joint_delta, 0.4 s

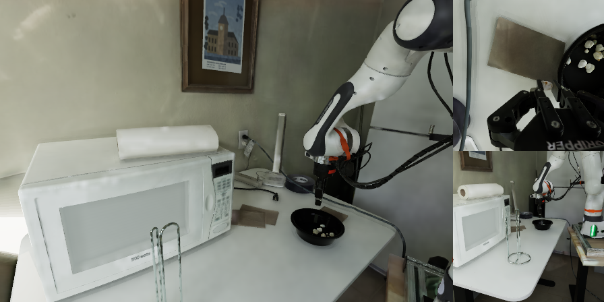R joints -25 17 -14 -135 8 151 -55, 381 -325 80, -3 2 -100, -15 99 2, 23. Camera 193 548 520, 59 -76 -29, -78 -62 4

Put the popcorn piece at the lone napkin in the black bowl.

R566452528359495615595501
